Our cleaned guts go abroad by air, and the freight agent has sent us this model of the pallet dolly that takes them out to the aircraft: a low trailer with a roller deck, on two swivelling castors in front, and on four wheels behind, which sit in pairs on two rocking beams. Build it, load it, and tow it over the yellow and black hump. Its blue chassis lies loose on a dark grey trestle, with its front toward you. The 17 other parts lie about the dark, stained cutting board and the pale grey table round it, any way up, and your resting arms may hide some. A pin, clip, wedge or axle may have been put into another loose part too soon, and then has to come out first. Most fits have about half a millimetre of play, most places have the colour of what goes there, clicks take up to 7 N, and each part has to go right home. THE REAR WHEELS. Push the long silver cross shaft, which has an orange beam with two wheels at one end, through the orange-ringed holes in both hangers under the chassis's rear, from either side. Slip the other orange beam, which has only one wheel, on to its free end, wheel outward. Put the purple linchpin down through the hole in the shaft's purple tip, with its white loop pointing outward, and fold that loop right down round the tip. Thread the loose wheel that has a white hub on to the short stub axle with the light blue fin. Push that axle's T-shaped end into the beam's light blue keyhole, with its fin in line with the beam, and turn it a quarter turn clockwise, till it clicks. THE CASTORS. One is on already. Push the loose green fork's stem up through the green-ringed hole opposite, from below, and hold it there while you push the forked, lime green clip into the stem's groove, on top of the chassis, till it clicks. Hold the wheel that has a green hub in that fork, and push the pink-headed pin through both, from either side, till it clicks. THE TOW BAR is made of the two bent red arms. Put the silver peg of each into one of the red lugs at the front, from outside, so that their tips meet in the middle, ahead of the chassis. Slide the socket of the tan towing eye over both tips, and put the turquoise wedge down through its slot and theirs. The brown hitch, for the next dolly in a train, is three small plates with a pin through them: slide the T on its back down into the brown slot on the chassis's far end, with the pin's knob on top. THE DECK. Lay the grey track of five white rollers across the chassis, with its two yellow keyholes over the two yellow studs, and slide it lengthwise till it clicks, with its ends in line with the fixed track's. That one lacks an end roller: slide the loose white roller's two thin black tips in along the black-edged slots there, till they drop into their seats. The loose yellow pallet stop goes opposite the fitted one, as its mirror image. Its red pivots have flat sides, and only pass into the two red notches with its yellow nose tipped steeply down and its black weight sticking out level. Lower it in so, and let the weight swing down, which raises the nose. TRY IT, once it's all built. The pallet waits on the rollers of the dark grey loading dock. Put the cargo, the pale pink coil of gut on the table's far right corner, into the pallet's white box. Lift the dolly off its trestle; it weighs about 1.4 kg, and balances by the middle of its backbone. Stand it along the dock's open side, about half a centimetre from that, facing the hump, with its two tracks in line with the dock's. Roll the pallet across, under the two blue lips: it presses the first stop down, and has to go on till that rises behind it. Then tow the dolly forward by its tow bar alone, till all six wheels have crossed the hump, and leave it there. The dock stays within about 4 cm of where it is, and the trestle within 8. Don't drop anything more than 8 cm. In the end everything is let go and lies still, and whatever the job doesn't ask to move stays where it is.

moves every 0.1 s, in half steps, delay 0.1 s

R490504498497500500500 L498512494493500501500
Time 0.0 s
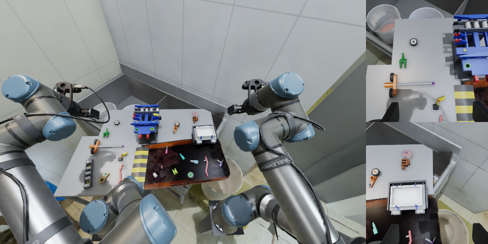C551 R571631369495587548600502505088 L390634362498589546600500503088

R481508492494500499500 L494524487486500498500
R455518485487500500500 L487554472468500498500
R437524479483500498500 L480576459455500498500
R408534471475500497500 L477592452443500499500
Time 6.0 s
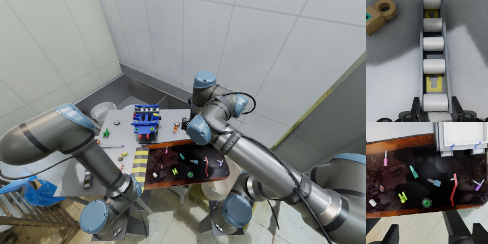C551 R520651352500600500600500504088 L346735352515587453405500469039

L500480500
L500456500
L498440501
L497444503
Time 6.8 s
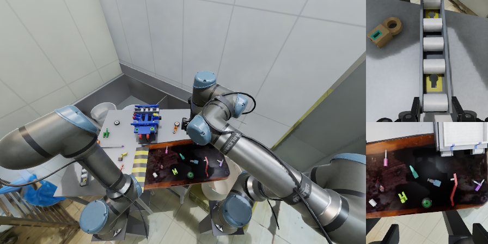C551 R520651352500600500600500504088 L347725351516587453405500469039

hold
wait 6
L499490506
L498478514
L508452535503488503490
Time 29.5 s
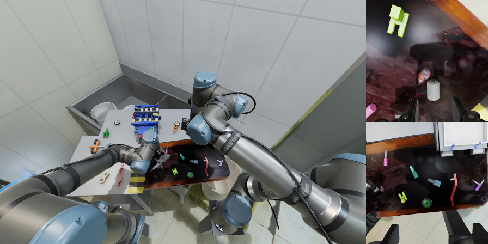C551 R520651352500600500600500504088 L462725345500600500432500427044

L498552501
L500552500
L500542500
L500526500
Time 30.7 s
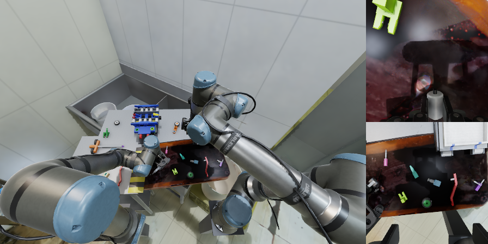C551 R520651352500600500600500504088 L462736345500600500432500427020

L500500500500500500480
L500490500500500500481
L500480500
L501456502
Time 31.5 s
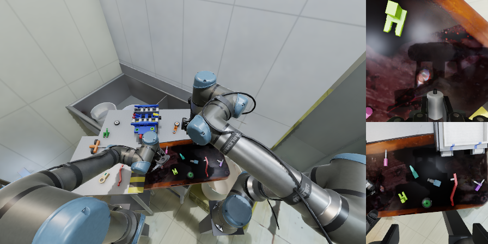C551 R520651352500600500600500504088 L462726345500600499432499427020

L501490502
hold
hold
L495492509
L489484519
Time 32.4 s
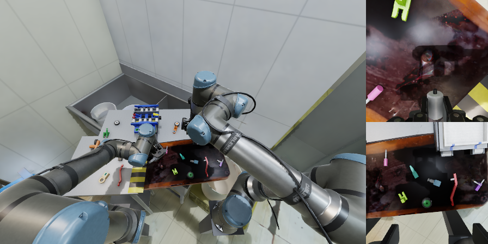C551 R520651352500600500600500504088 L456716355500600500427500431020

L421414584500534500490
L414418582500536500490
L406426581500538500490
L400434580500538500490
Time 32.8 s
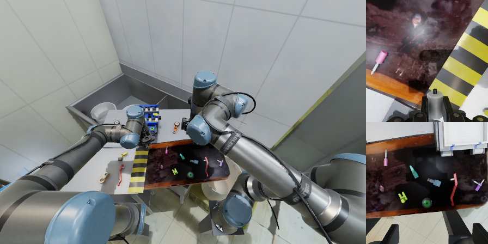C551 R520651352500600500600500504088 L441701370500600500414500450020

L393448578502538499490
L389456579500538500490
L386468581500536500490
L386476584500536500490
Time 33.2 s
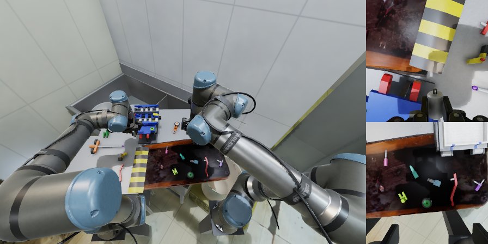C551 R520651352500600500600500504088 L423693383500600500405500469020

L388492587503534500490
L392500592503532500490
L412516604501522502490
L431524615500514500490
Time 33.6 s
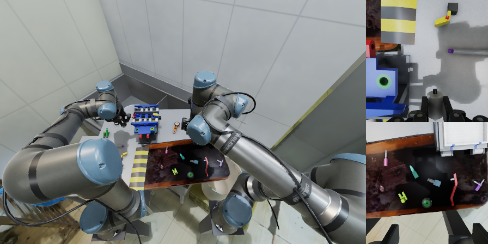C551 R520651352500600500600500504088 L401692402500600501400500491020

L479528624
L514522630
L545514617
L546508602
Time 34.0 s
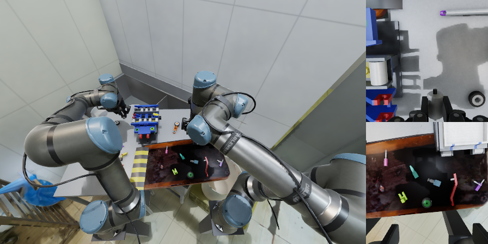C551 R520651352500600500600500504088 L401696425500600501400500494020

L535502566
L524502545
L509502518
L503502507
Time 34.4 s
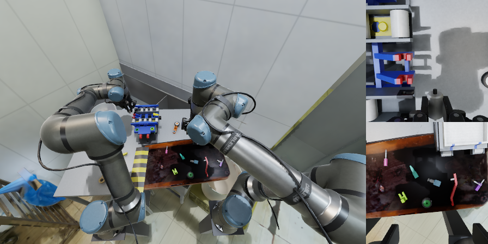C551 R520651352500600500600500504088 L406696434500600501400500494020

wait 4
L508500501
L517500502
L525500503
L527500502
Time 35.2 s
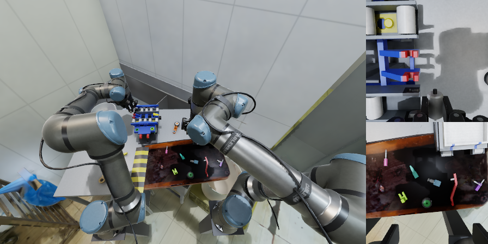C551 R520651352500600500600500504088 L408696434500600501400500494019

L522500502
L518500503
L512500503
L510500502
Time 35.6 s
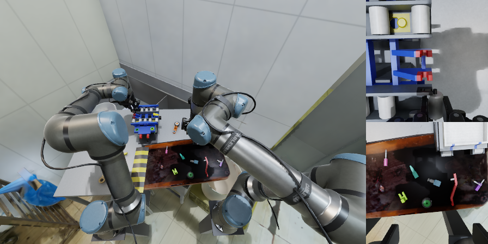C551 R520651352500600500600500504088 L412696435500600501400500494019

L506500501
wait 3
L503500500
L506500501
L511500501
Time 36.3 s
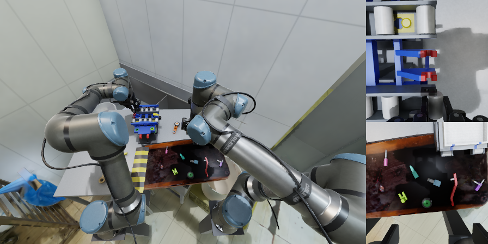C551 R520651352500600500600500504088 L413696435500600501400500494019

L514500502
L511500501
L507500502
hold
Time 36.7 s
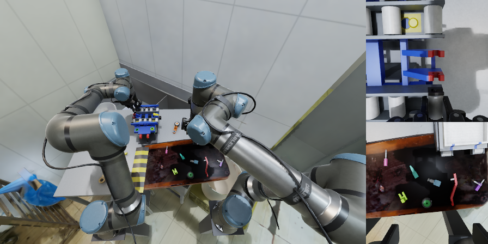C551 R520651352500600500600500504088 L415696435500600501400500494019

hold
hold
hold
L500500500502500499520
L500500500502500499520
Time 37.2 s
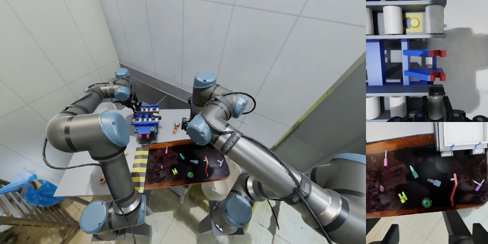C551 R520651352500600500600500504088 L415696435500600501400500494019

L500500500502500499520
L499498498500500500512
L499490498
L499482498
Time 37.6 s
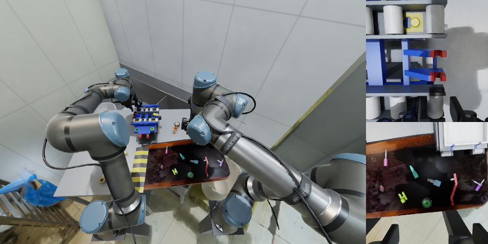C551 R520651352500600500600500504088 L415697435501600501400501494039

L498466501
L500456500
L500458500
L499468498
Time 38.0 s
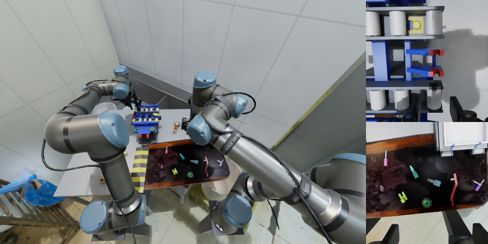C551 R520651352500600500600500504088 L415691435501600501400501494039

L500484500
L498494501
hold
hold
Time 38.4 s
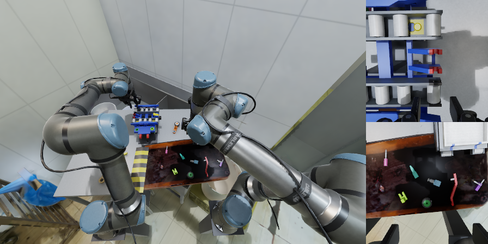C551 R520652352500600500600500503088 L415688435501600501400501494039

hold
R502502512500504500500
R502504524500508500500
R505518555500532500500
R507528576500554500500
R512548601502584499500
R512558611500598497500
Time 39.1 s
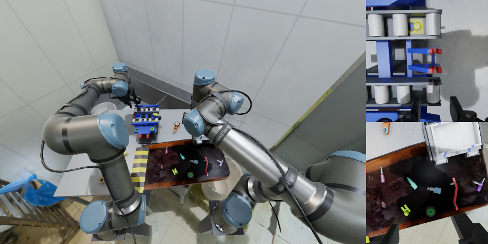C551 R521656365500600500596500474088 L415688435501600502400501494039

R515568614500608497482
R515570611499608498482
R514572610502608499483
R514572610502610499500
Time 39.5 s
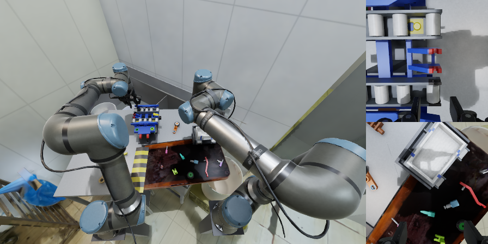C551 R523669385502600499557498418070 L415688435501600502400501494039

R514574607502610499500
R513576605502610499500
R513578605502608499500
R513580605502608499500
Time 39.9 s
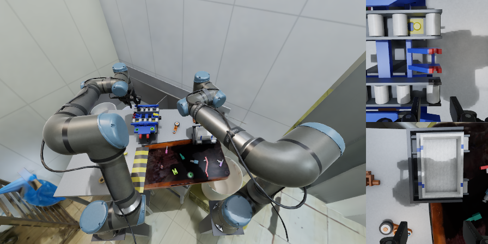C551 R525681402502600499499499400070 L415688435501600502400501494039

R514582607500608500500
R514586610500608500500
R514588610501606502500
R512592608503606500500
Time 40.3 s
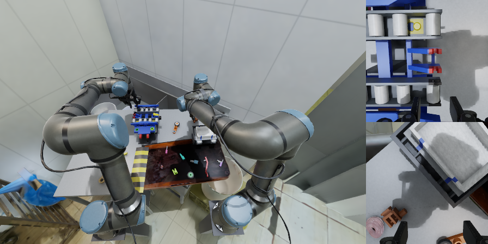C551 R527697422501600498435499424070 L415688435501600502400501494039

R513594605503600500500
R514596604502594499500
R513588590500572500500
R512580575500554500500
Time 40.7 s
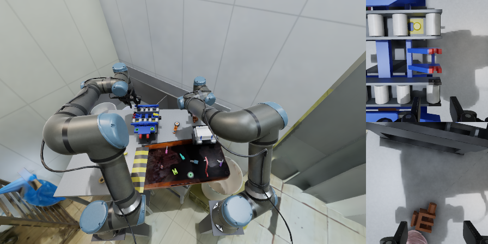C551 R530714441500600499403500476070 L415688435501600502400501494039

R506558549500528500500
R505540532500514500500
R503518513
R503508507
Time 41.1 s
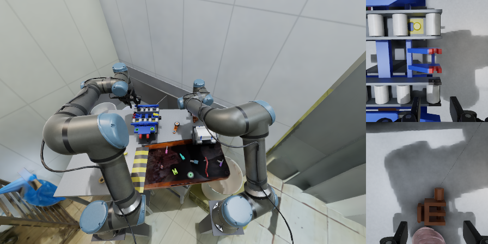C551 R531724450500600499400500494070 L415688435501600502400501494039

hold
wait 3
R503512500
R503524500
R504544502
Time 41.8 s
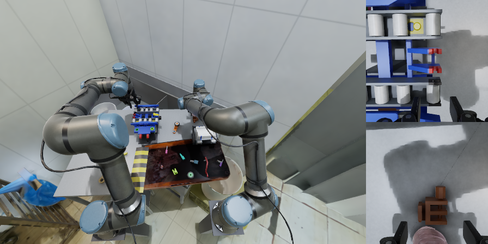C551 R531725450500600499400500494070 L415688435501600502400501494039

R504556502
R503554500
R502544499
R502528499
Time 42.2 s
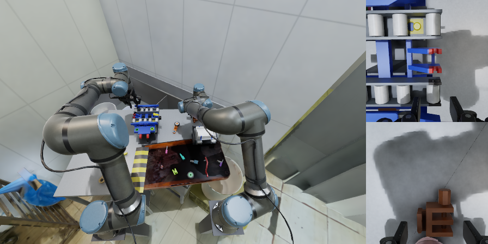C551 R531734451500600500400500494070 L415688435501600502400501494039

R502518499
R502508499
R500506497
R500504497500502500460
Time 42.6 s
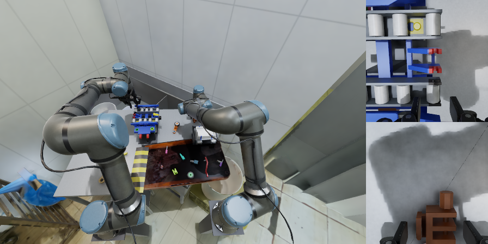C551 R531736451500600500400500494070 L415688435501600502400501494039

R500504497500502500460
R502502499500502500460
R502502499500500500460
R502502499500500500460
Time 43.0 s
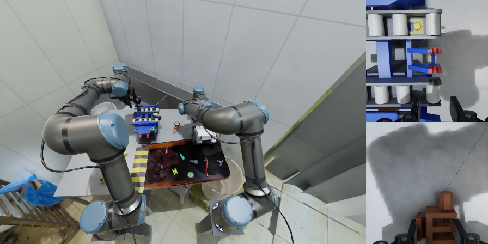C551 R531737451500600500400500495046 L415688435501600502400501494039

R502502499500500500460
R500492497499500498460
R500482497
R502458499
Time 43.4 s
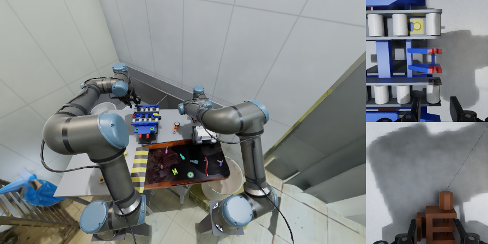C551 R532736450501600499400500495046 L415688435501600502400501494039

R497436503
R498440501
R498456501
R498476501
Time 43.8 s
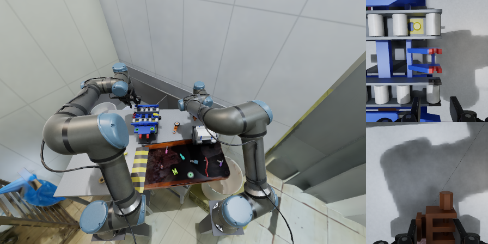C551 R532727450501600499400500495046 L415688435501600502400501494039

R497486503
R498494501
R498494501
R498494501
R498494501
R498496501
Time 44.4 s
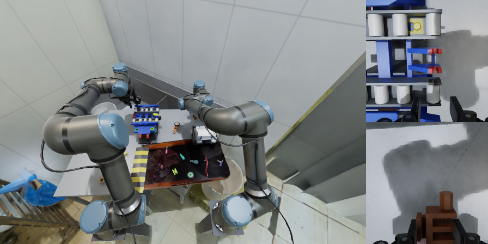C551 R532726450500600499400500495046 L415688435501600502400501494039

hold
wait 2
R493488498501496502490 L503488497
R486476496501494502490 L506478498
R465450485508466507490 L516446495499504498500
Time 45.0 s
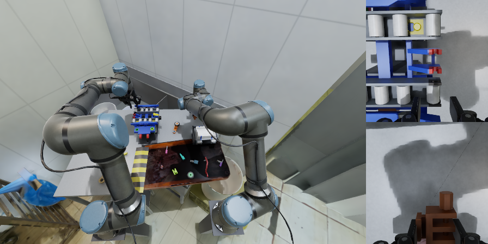C551 R531724450500600500400500494046 L415687435501600501400501494039

R449436474512442508490 L523422494498508494500
R434422469520410512490 L540394486496518485500
R428424468524398511490 L550384483494524479500
R428428468532390511490 L562378478494532474500
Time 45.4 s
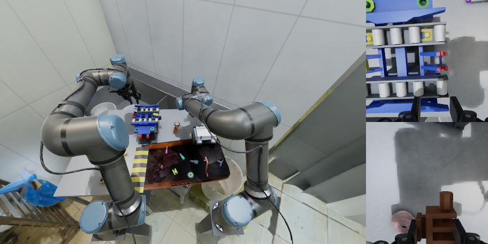C551 R520710446491599509415497447046 L422671432508600497400508503039

R431432468535390508490 L568380476492534471500
R435440470538392503490 L580392472492538465500
R436442472541392500490 L586398470493538462500
R436444472546396499490 L587430468498534466500
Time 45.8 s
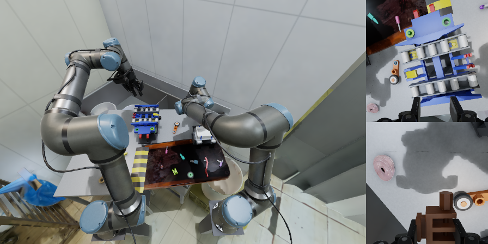C551 R509700441479596520461511409046 L433652428525596490406526521039

R438444470547396498490 L584454471499528470500
R438448470552398494490 L559490478499516483500
R438450470555398492490 L540500486500508490500
R436450472561402490490 L515510493
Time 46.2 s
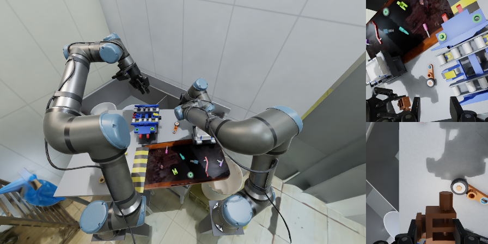C551 R497689436464588530524540412046 L446646423538591484416542535039

R436450472564404490490 L507500497
R436452472568408489490 L502496499
R436452472570410488490 L502496499
R435454473573414485490 L502496499
